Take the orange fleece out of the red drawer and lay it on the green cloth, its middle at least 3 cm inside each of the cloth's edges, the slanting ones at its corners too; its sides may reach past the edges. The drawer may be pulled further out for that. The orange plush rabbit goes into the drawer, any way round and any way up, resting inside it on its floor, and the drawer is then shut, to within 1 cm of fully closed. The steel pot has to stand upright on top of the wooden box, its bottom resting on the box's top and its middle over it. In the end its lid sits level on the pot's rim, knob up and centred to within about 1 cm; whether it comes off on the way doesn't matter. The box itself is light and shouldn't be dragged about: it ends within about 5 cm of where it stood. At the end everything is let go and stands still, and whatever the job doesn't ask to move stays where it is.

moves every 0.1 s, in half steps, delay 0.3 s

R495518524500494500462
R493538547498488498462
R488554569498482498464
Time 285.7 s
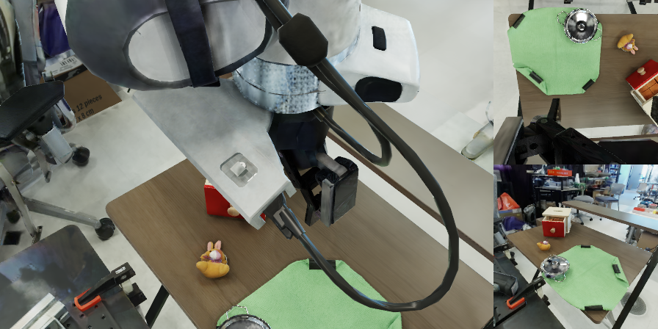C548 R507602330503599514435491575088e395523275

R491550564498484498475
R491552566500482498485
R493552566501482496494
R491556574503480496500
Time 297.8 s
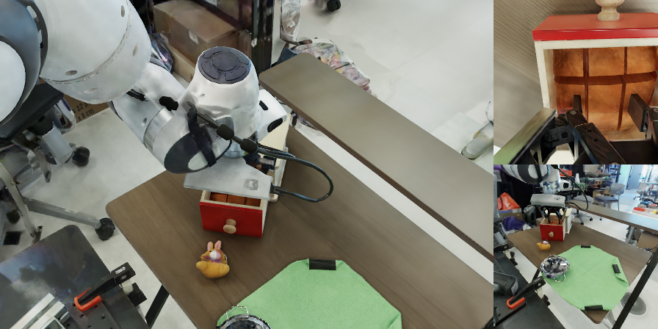C548 R494688406505597524402500518050e438548325

hold
hold
hold
hold
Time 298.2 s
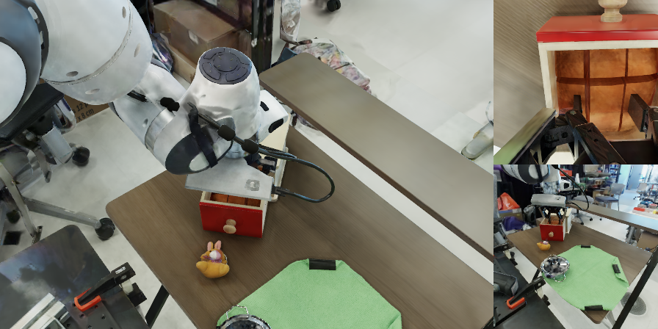C548 R495688405505597523402501517050e438548325

R496500501
hold
hold
hold
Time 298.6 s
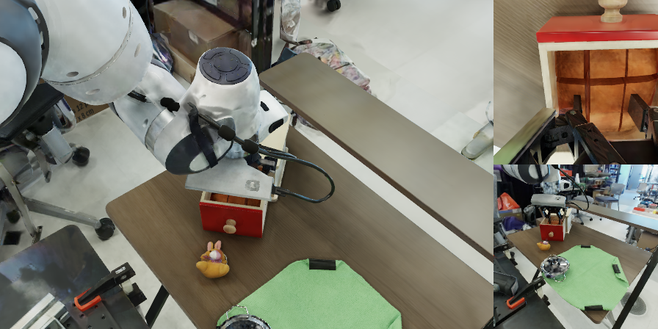C548 R495688405505597523402500517050e439548325

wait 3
R499500494
R498500489
R498500489
R498500491
R498500491
R497498493
R497498493
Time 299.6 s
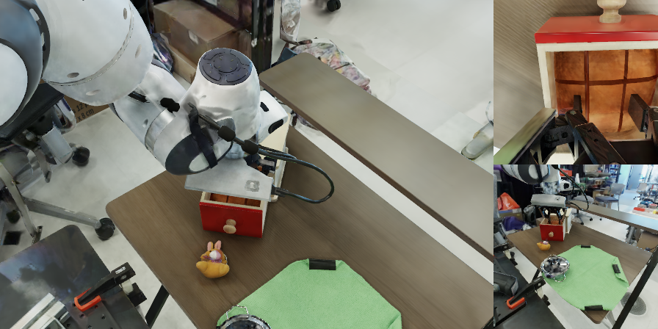C548 R495688405504597523402500517050e439548324

R497498493
R497498493
R497498495
R497498495
R497498495
R497498495
R498498498
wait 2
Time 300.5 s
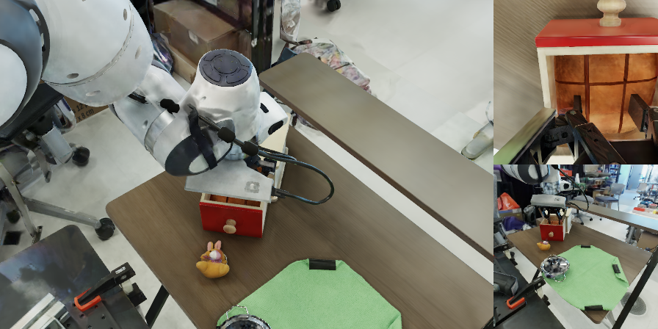C548 R494688404504597523401500517050e439548324

hold
hold
hold
hold
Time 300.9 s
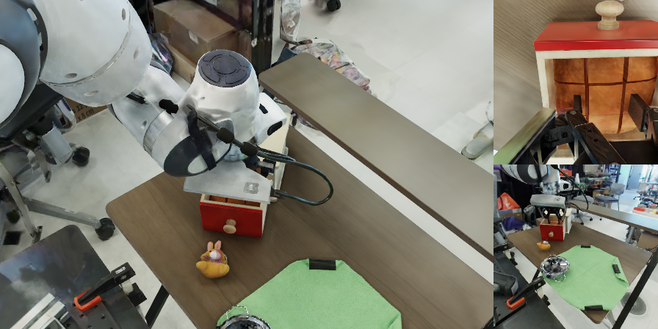C548 R494688404504597523401500517050e439547324

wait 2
R502498502502500498460
R502498502502500500460
R500500502502500500460
R498502500500500500463
R498504500500500500470
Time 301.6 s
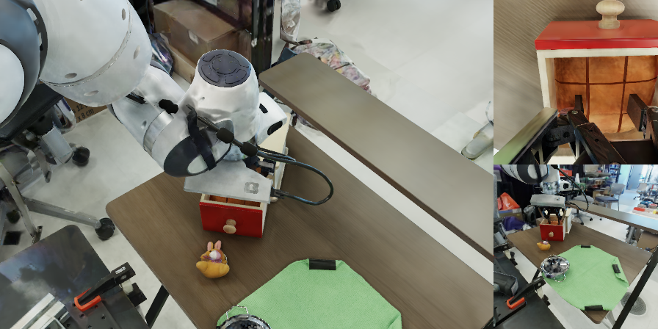C548 R494688404504597523401500517042e439547324

R498504500500500500470
R498504500500500500470
R498504500
hold
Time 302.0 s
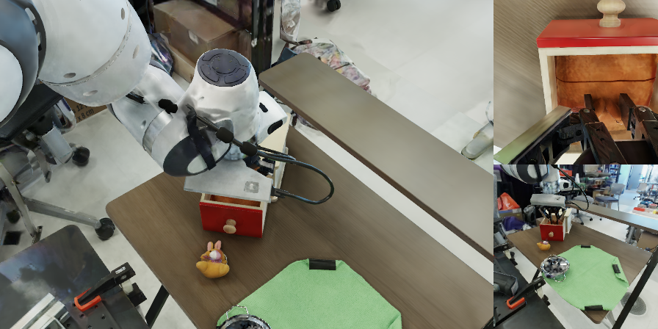C548 R494688404505597524401501517030e438547324

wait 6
R498490500500500502520
R498476498500500502520
R497476495500500502520
R497478493500500500514
R497484493500500500505
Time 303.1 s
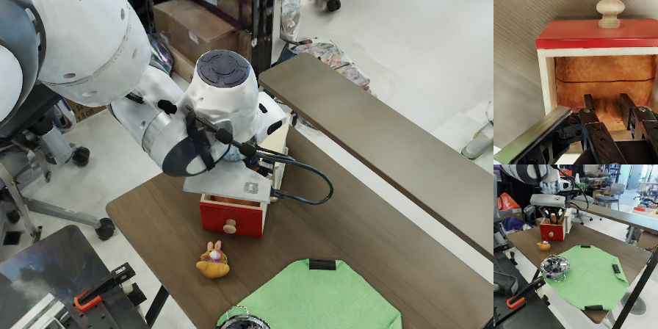C548 R494688404505597524401500517033e438547324

R499490494
R503490496
R505494497
R504498499
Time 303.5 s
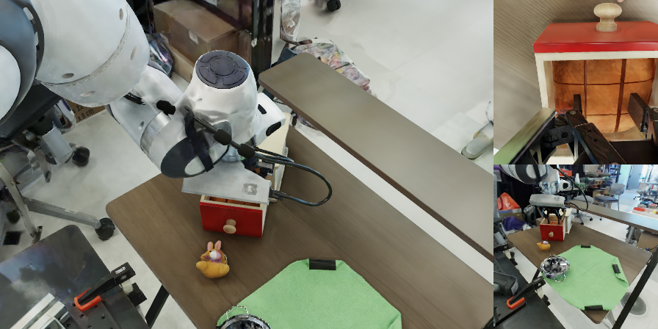C548 R494688403504597524401500517050e438547323

R506498499
R506498499
R506498501
R506498501
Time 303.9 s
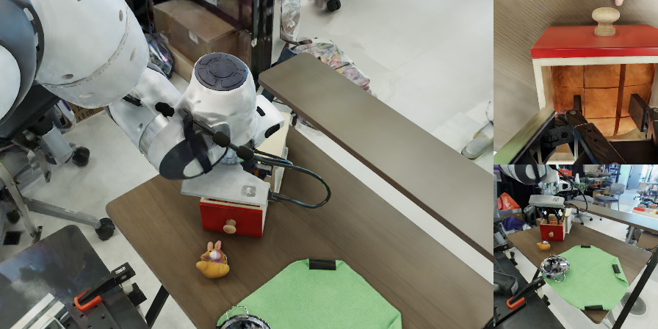C548 R493688403504597524401500517050e438547323

R506498501
R506496501
R506498501
R506498501
R506498501
R504498501
R502498502
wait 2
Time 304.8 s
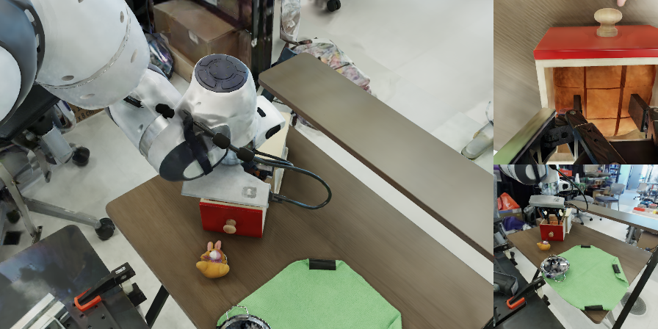C548 R494688402505597524401500517050e438547323

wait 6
R502498502500500500460
R502498502500500500460
R502498502500500500460
R498502500500500502462
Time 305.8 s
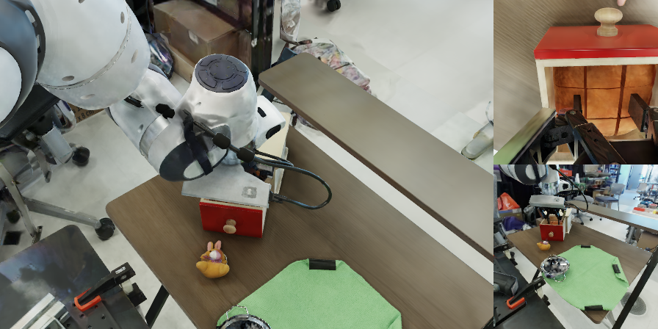C548 R494688402505597524401500517049e439547323

R496504497498500502470
R496504497498500502470
R496504497498500502470
R496504497
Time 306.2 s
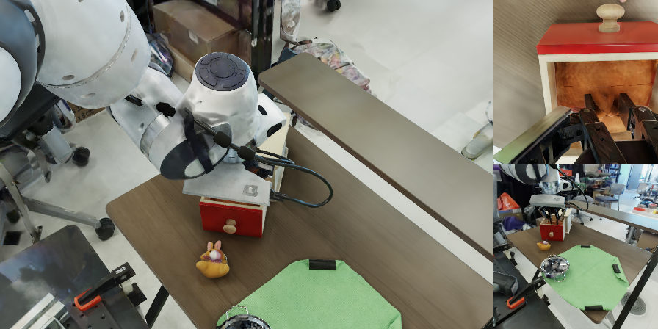C548 R494688403505597525401501517030e439547323

R496504497
R496504497
R498504498
R498504498
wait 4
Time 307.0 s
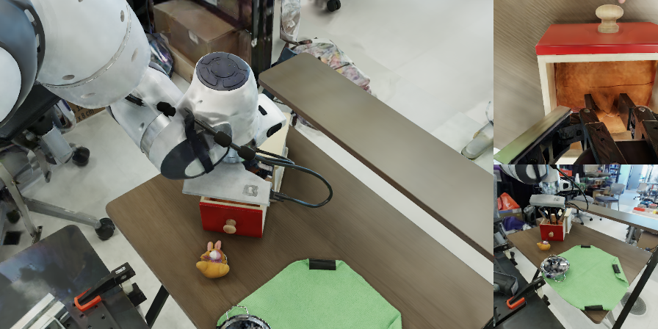C548 R494688403504597524401500517030e439547323

R500494500494500501490
R502486502487500502490
R502478502483500503490
R503470505481502502490
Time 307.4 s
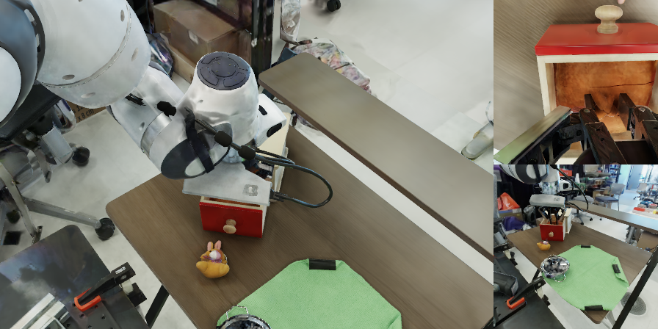C548 R494688403504597524401500517030e438547323

R505464505479502502490
R509460508480502500490
R513458509480502500490
R513458509480502500490
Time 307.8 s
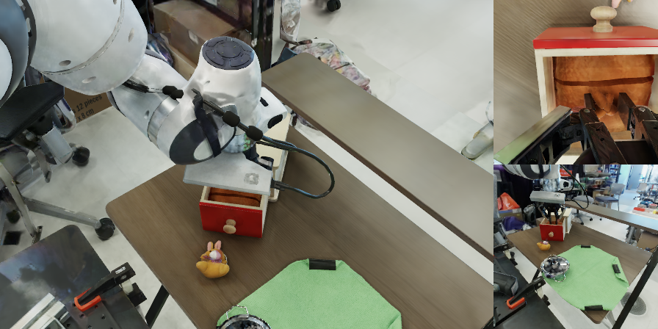C548 R493687403501599515401499516030e436547326

R515462507475502501490
R515468509473502501490
R516472511471502500490
R518474514471502500490
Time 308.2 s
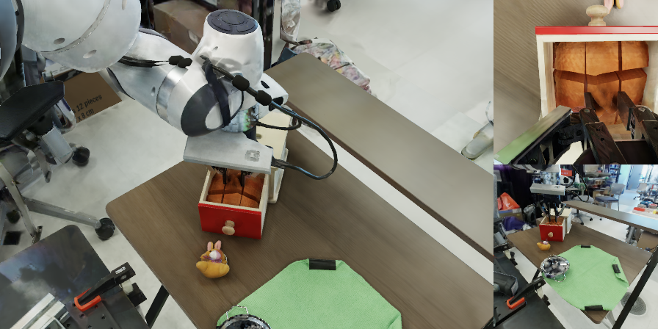C548 R492683403499600503401498516029e433547328

R519476516471500500490
R519476516471500500490
R521478516471500500490
R521480516469502500490
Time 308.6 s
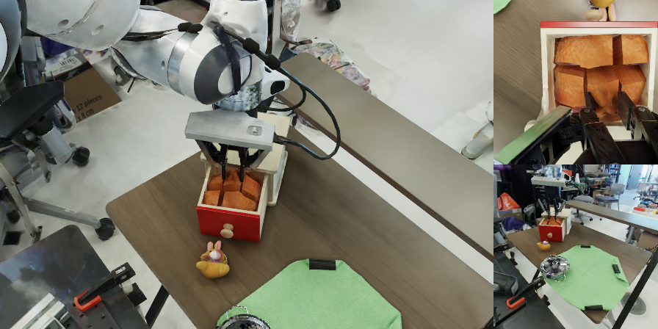C548 R492680403496599488401498517029e433550332

R519482516469502500490
R519484516469500500490
R521484518471500500490
R521484518471500502490
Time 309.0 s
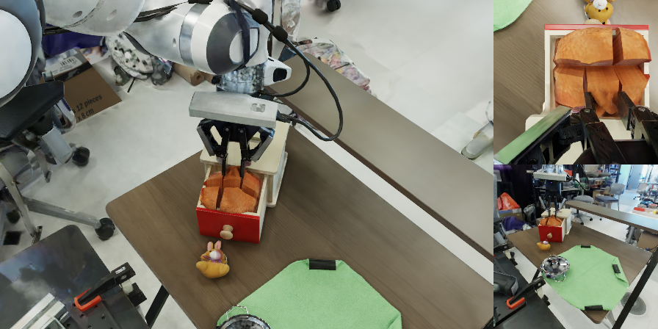C548 R492678403494596472401498517029e433556337

R521482518471500502490
R521482518471500500490
R520482520471500500490
R520484520473500501490
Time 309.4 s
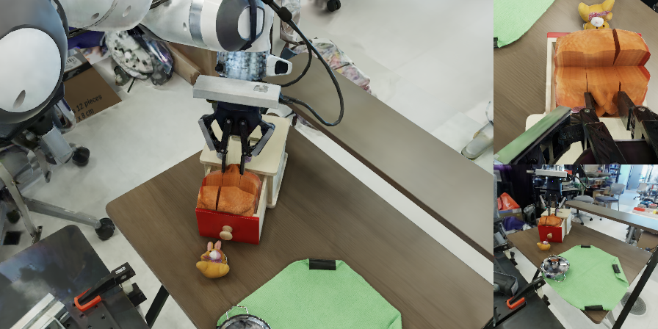C548 R492676403491589456401498517029e434565344

R521476518482500500490
R522470514488500498490
R520456504498498498490
R515440495505498497490
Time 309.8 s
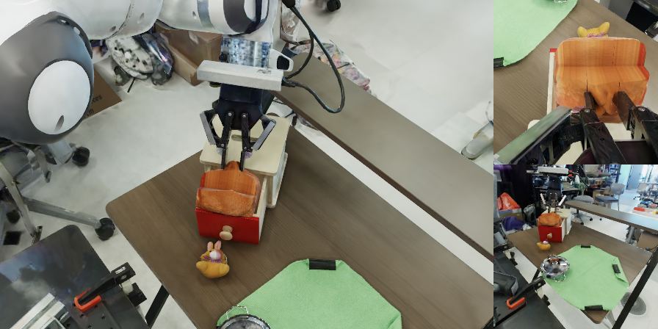C548 R491673402489580441402499517029e436578349

R510420482519498496490
R504426478519498498490
R497410465531496496490
R492430468527496499490
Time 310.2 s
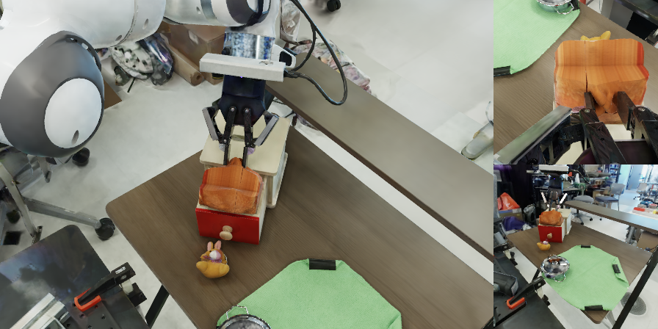C548 R493670402489578438402501518029e436582351

R489450471520496500490
R486470477514498503490
R490488490512496502490
R494498499510496502490
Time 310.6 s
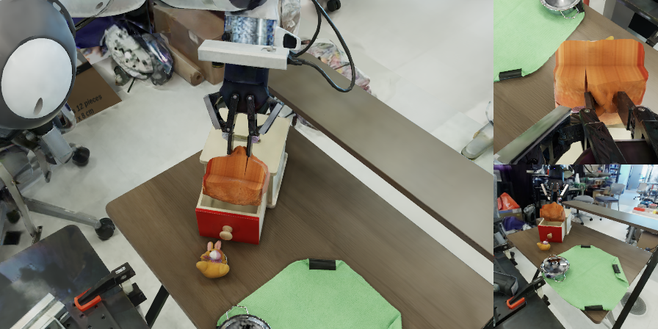C548 R495660399491583444402502518029e434568346

R497496504510496502490
R495492503510496502490
R496492501508498502490
R496494499
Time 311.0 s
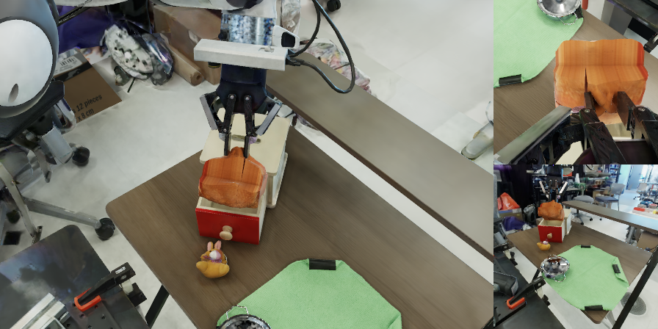C548 R494659397491584446402502518029e433562343

hold
hold
R500506502
R501506504
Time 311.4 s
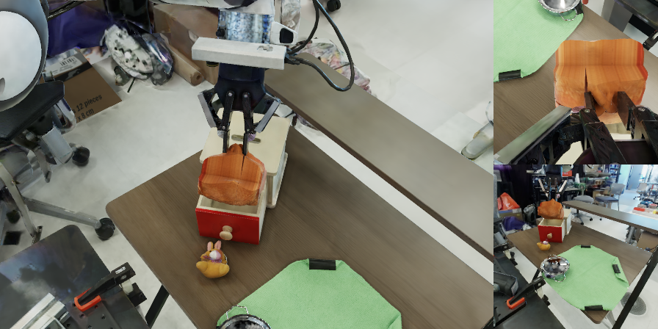C548 R493657397492586449401501517029e432559341

R501504504
R503504505
R503504505
R503504505
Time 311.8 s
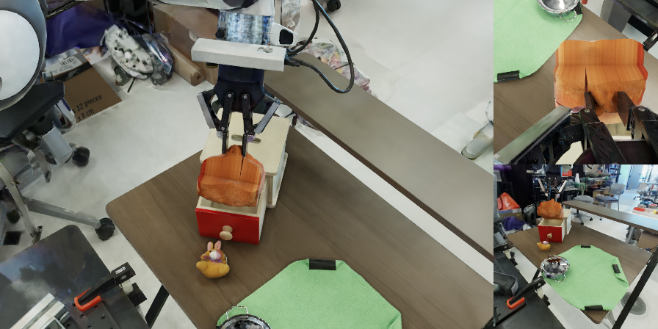C548 R493657397492586449401500517029e432558340

R517474487506500499490
R531446469513500498490
R545452446519500498490
R552466425525500497490
R550488410529500498490
R527500424521500498490
R519512424520500500490
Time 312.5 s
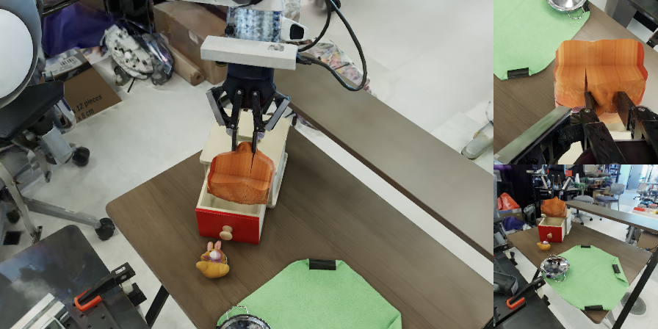C548 R498654395493589455401501517029e433555337

R516522430521498498490
R523530427523498498490
R517522436518498500490
R521520433520500500490
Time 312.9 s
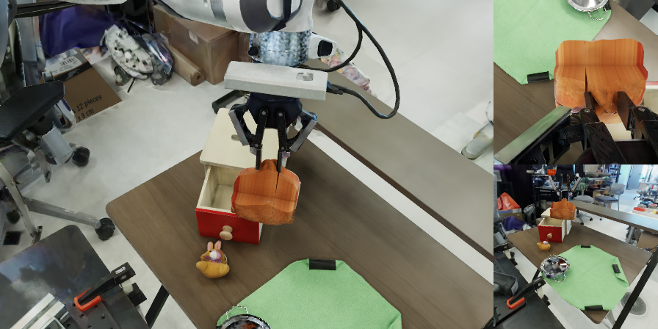C548 R507655385495594465401501517029e434547328

R525520434523498498490
R530524429527498497490
R520518439521498498490
R523520437521498498490
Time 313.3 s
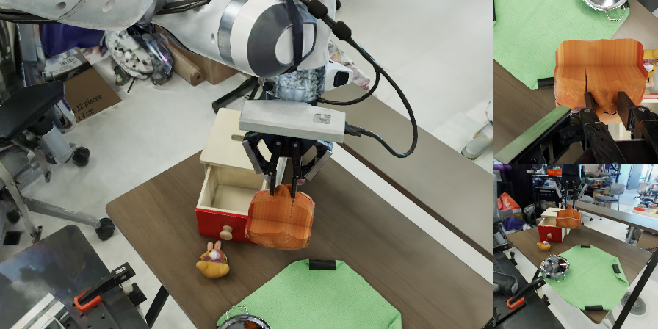C548 R513660376496597475401501516029e434543322

R525522438521498498490
R531528435523498498490
R523522443516498499490
R523530443519498498490
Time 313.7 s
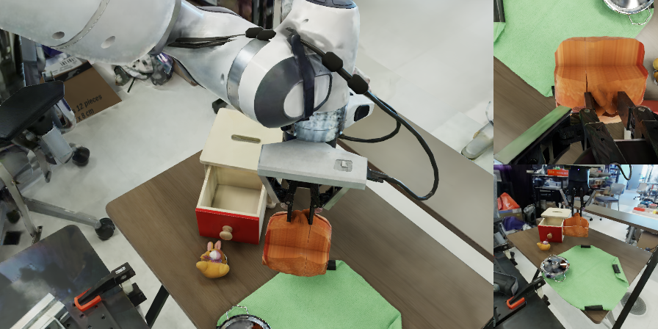C548 R520665367498599485401501516029e436541316

R522536451523498498490
R521540455525498497490
R521540457521498498490
R516542471519498498490
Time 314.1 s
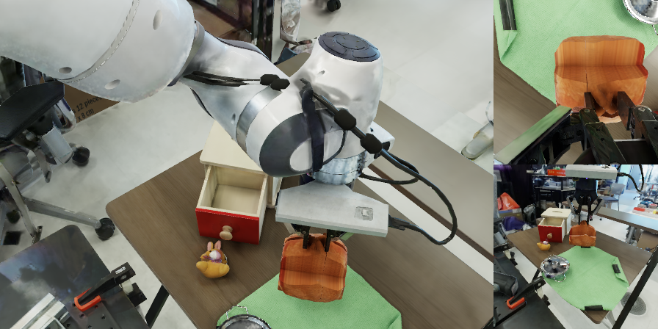C548 R525670358500600495401500516029e438540312

R509540485519498498490
R503538496517498497490
R500532500515498499490
R500526500511496498490
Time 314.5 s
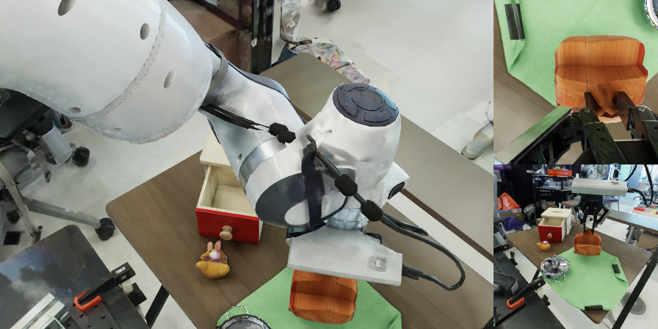C548 R529676352501600505401500516029e442541309

R500522500510496500490
R502520498510498500490
R502522498511498498490
R503520496509498498490
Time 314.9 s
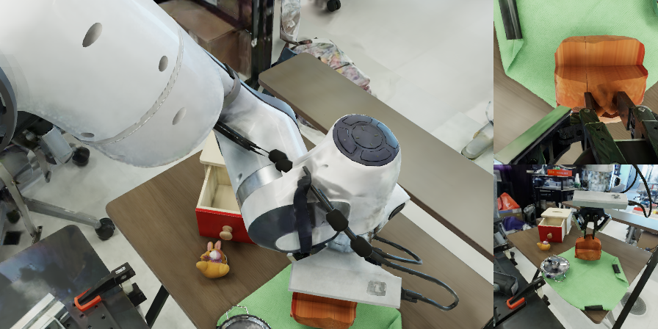C548 R530681351502599512401500516029e444543307

R500516498506498499490
R498510500
R497504504
R497502504
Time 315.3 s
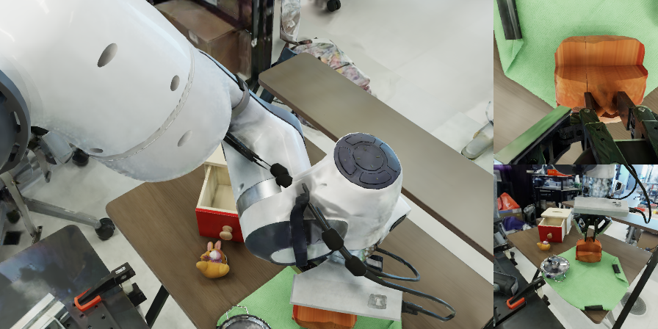C548 R531683350503599516401500515029e446544306

R497502504
hold
hold
hold
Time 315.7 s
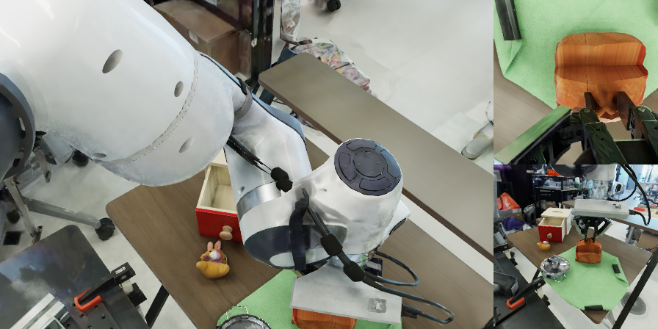C548 R530684350502599517401500515029e447544306

hold
hold
hold
hold
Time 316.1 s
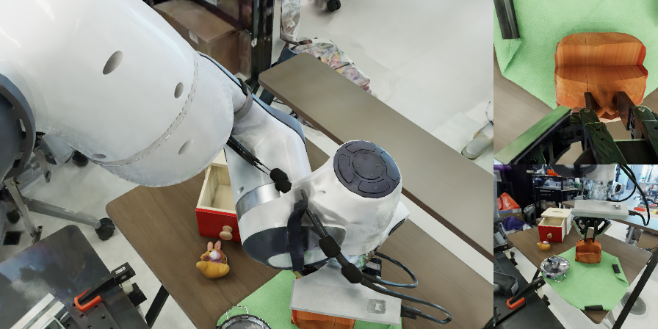C548 R530684350502598518401500515029e447544306

R500500500500500500540
R500500500500500500540
R500500500500500500540
R500500500500500500539
R500500500500500500529
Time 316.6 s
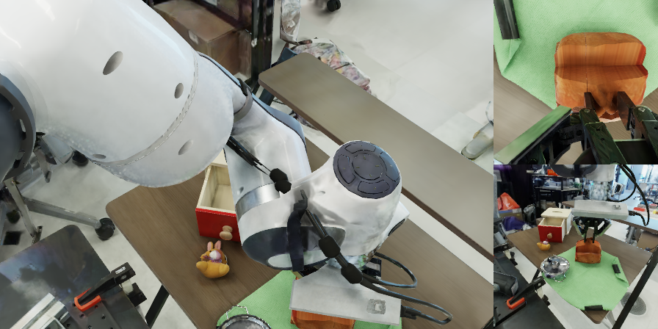C548 R530684350502598518401500515033e447544306

R500500500500500500520
R500500500500500500511
hold
hold
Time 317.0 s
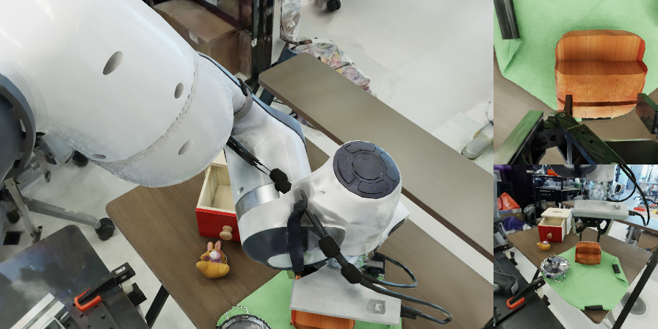C548 R530684350502598518401500515070e447544306

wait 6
R471500511502498500500
R443498519506496499500
R424496524508494500500
R407488524508492500500
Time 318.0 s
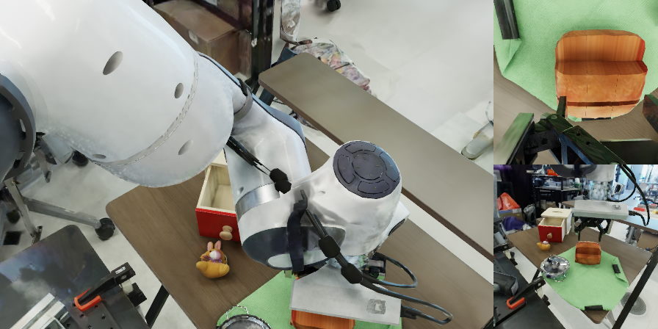C548 R530684351502598518401500515076e447544306

R400480521509492498500
R403476517509492498500
R401476517509492498500
R399476515508492500500
